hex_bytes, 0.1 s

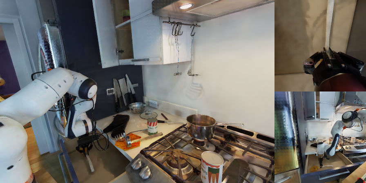R -459 693 902, -2 100 -2, -82 -3 -57, 18. Camera 552, -2 24 97, 100 8 0

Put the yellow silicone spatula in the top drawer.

8047FF81580D802809FF7
